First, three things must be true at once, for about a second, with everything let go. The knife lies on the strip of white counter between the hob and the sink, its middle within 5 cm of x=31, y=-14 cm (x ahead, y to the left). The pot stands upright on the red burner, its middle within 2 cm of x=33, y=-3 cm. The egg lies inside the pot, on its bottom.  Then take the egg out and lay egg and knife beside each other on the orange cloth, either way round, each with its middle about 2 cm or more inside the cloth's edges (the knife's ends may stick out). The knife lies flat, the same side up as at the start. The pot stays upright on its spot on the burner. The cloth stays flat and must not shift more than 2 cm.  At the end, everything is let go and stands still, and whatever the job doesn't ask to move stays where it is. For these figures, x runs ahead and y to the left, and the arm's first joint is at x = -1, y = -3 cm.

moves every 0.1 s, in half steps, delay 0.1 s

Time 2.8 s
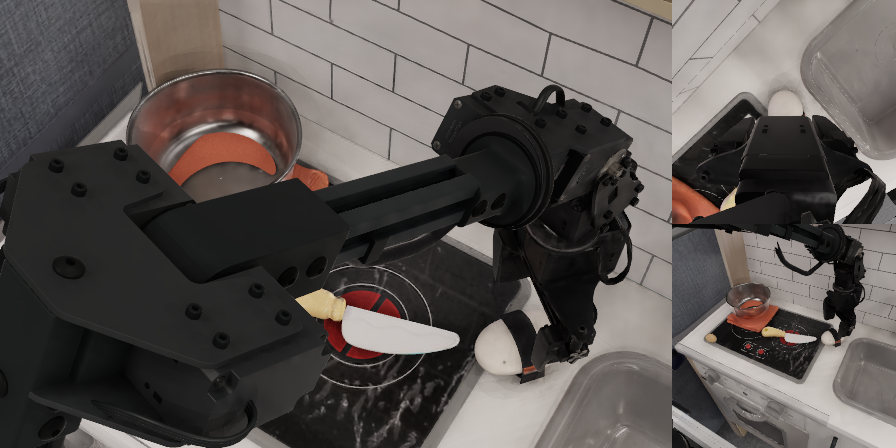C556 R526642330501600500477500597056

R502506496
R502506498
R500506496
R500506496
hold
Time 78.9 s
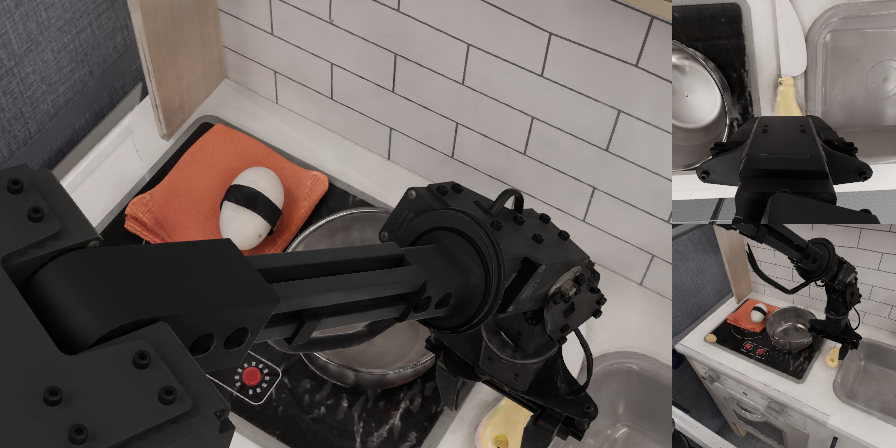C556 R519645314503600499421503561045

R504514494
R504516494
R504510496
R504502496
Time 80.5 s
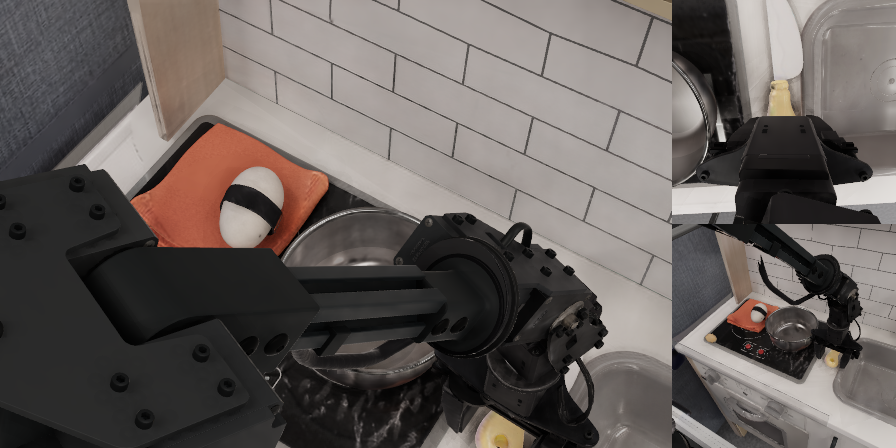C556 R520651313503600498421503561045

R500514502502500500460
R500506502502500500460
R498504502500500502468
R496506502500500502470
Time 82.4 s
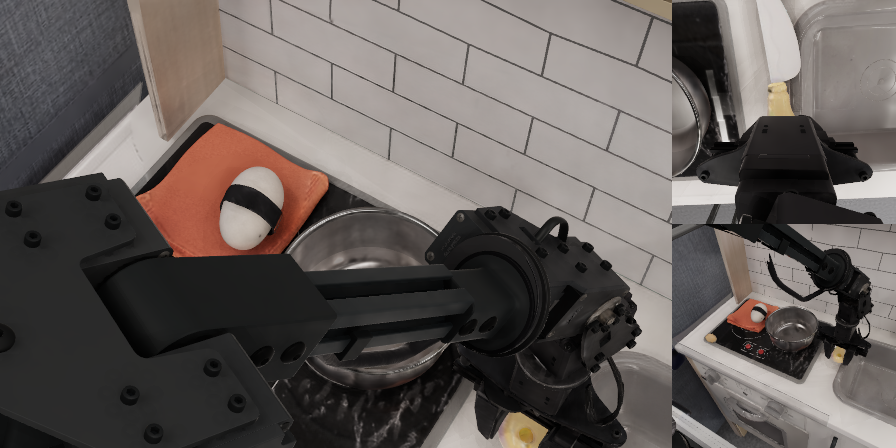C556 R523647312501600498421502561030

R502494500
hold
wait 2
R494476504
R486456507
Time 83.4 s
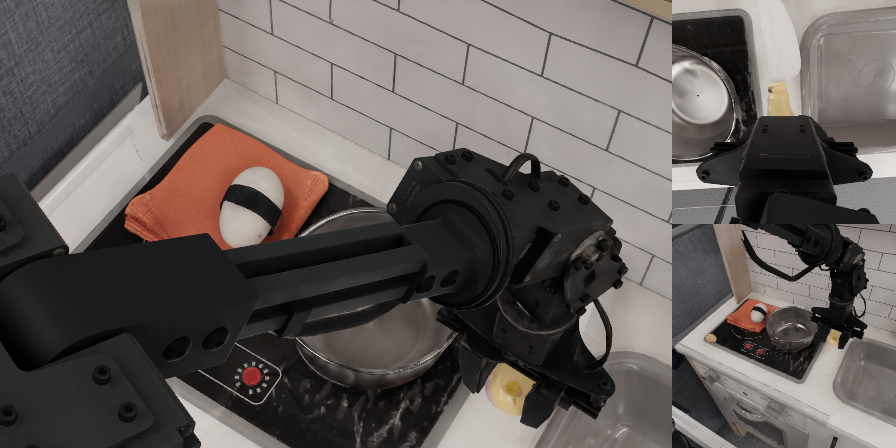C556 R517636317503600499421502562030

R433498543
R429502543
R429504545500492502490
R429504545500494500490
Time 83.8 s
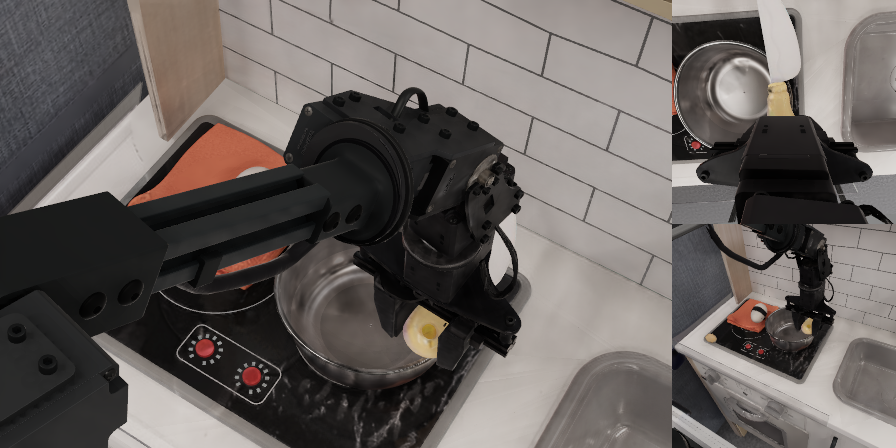C556 R506635324502600499421502561030

R431504545
R429504545500494500490
R429502547500492500490
R431504545500494500490
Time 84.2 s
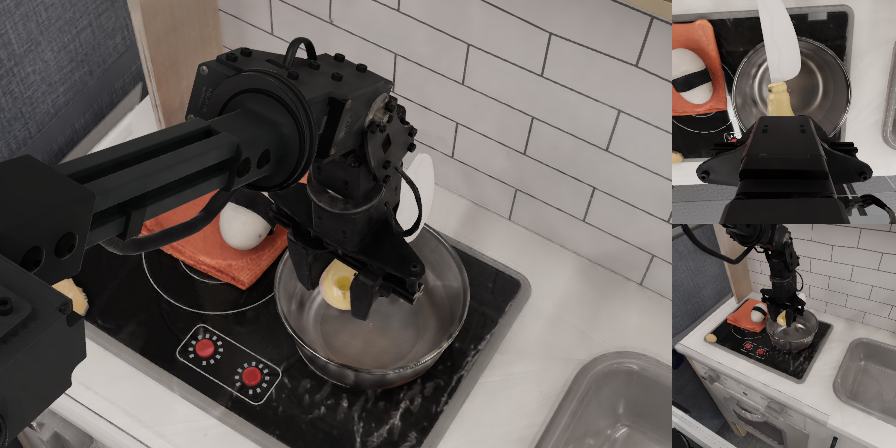C556 R494635332501600498421502561030

R431504547
R430504549500494500490
R429504547500492500490
R429512543498494500490
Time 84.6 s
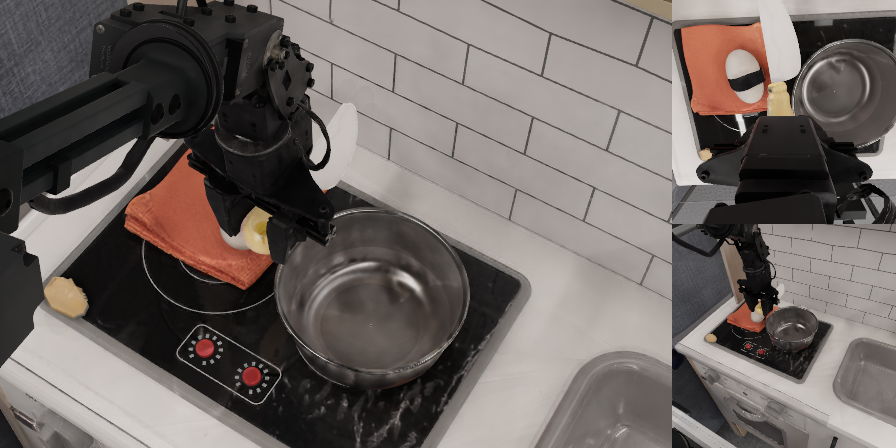C556 R482633341503600502420501560030

R429524541
R433528539496494500490
R448542530496494500490
R461552521
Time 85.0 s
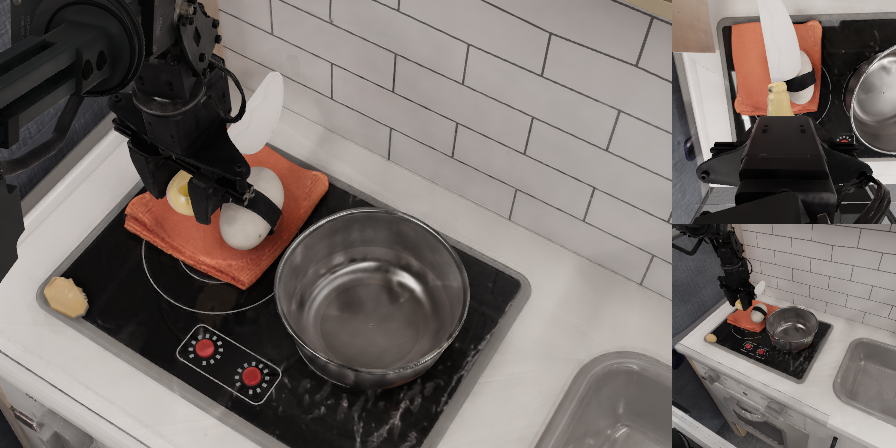C556 R470637348501600500419501558030

R473552514
R479544514
R485532511
R490528507
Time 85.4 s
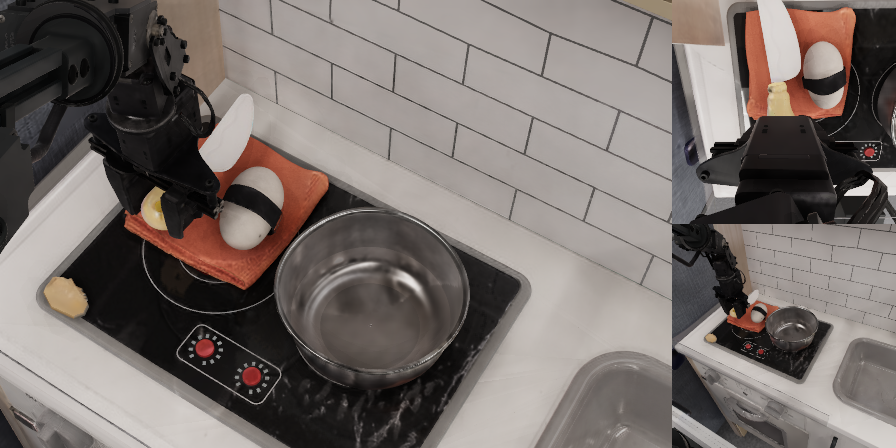C556 R467644350501600498418502558030

R492526507
R494526504
R494526502
R494526502
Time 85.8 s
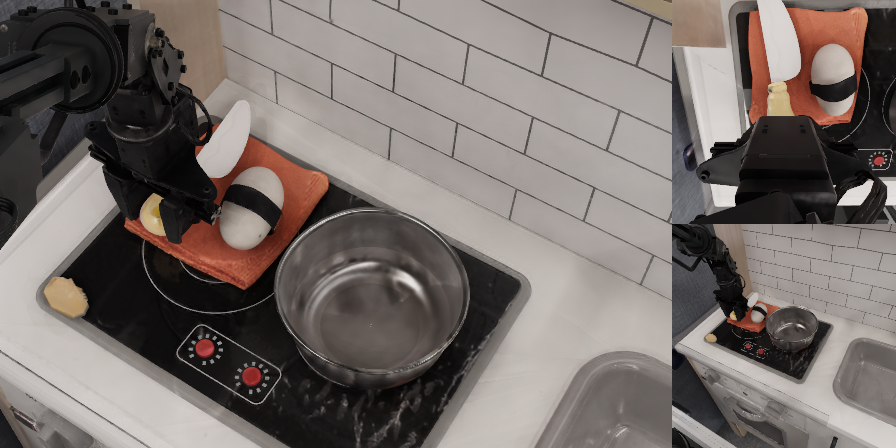C556 R467647351501600499418501558030

R496526502
R494524500500498500490
R494518498500498500514
R496512500502500498511
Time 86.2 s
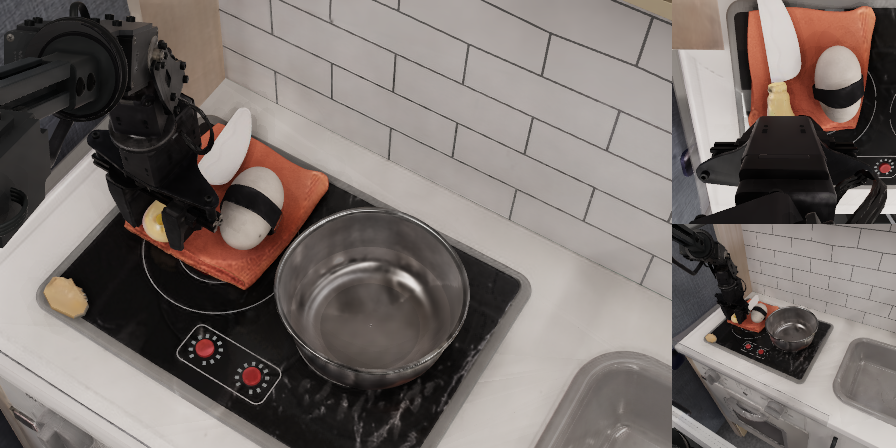C556 R467649352501600500418501558030

R496512500500500498510
R494512498
R496510498
R496510498
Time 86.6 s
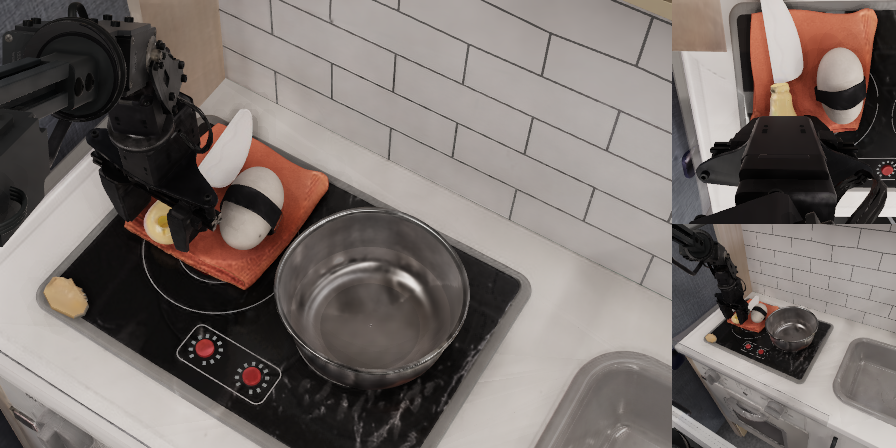C556 R466649352501600500418501558040

R496508498
R498506498
hold
hold
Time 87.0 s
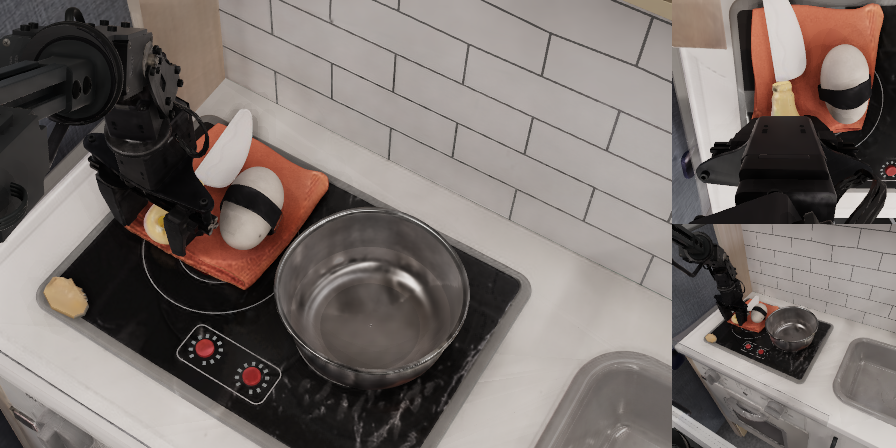C556 R466650352501600500418501558040

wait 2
R500484500
R500466502
R500440504
R500424504
R503408510
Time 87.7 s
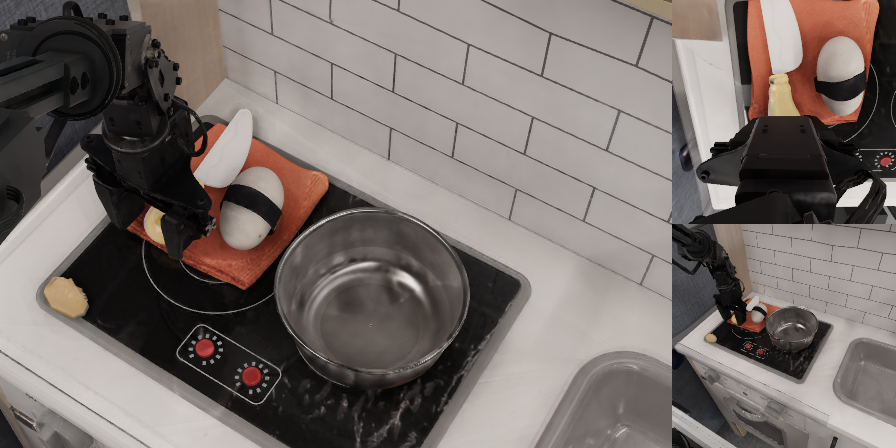C556 R466645351501600496418503558040

R503408508
R500440506
R502468506
R502488500
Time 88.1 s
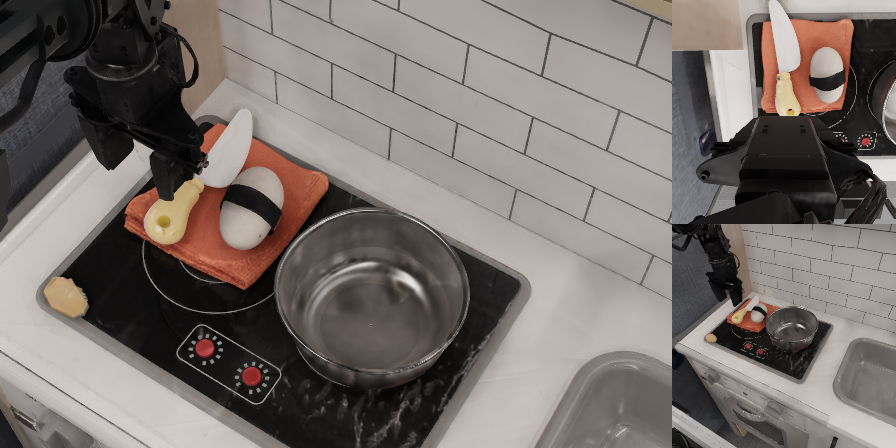C556 R466635352501600498418502558040

R502488500
R500488500
R502488500
R502492502
R502494500
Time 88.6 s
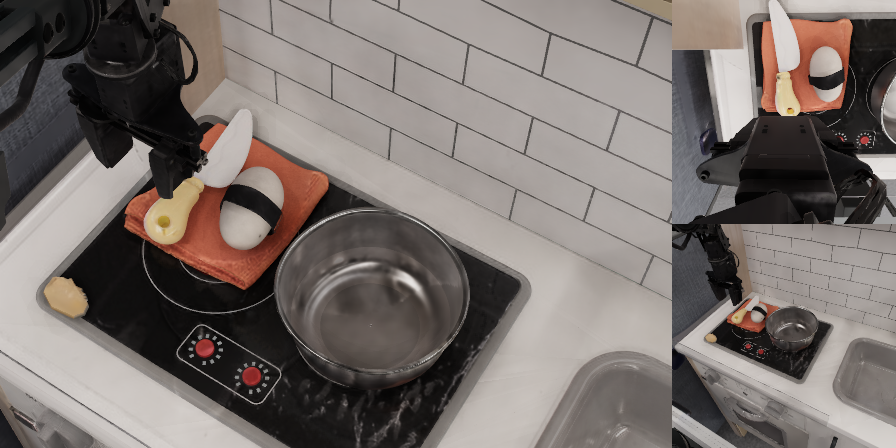C556 R466634352501600498418502558040

R500496500
hold
hold
hold
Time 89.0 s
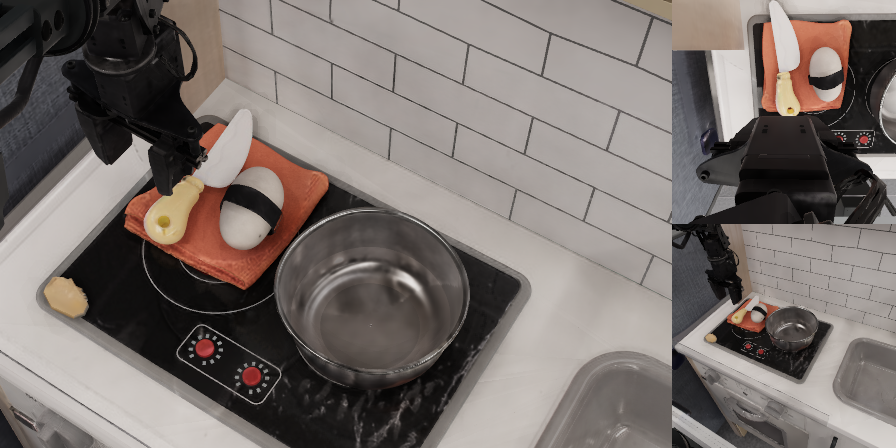C556 R466633352501600498418502558040

hold
hold
hold
hold
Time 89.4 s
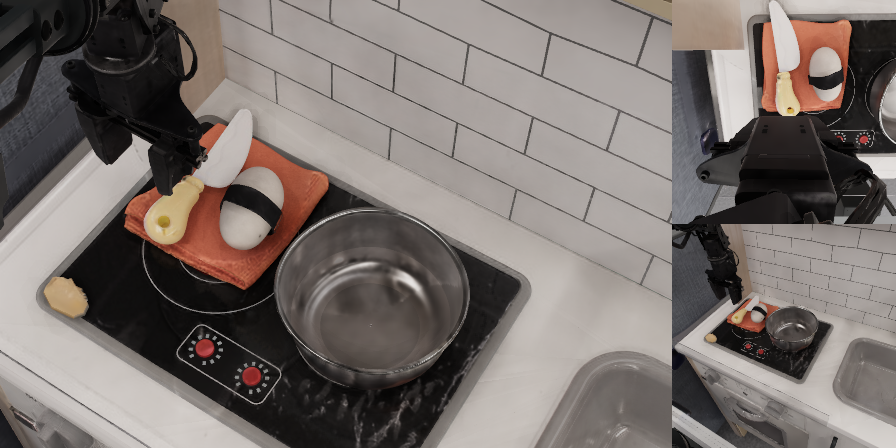C556 R466633352501600498418502558040

hold
hold
hold
hold
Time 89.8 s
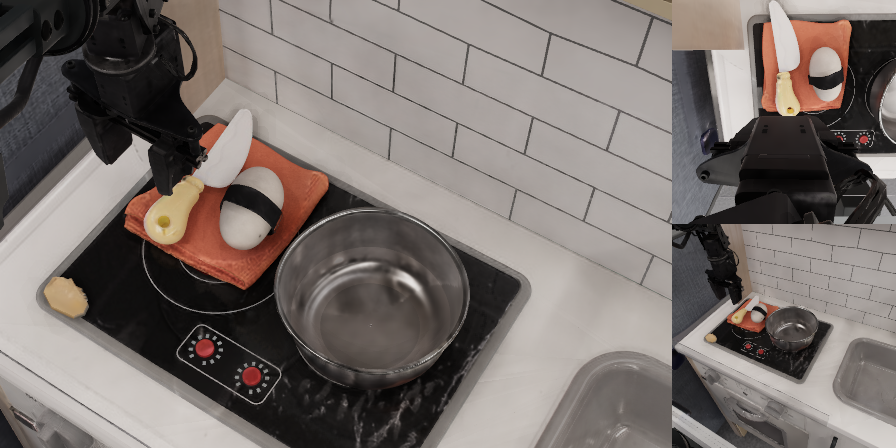C556 R466633352501600498418502558040

hold
hold
hold
hold
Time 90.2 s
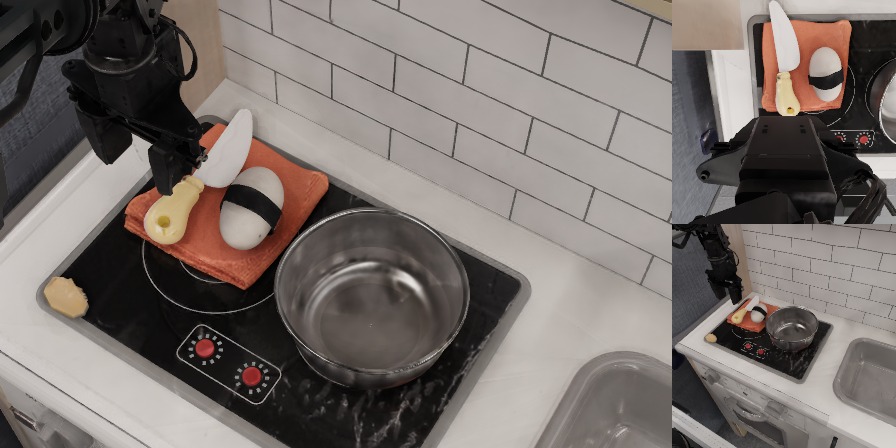C556 R466633352501600498418502558040

done
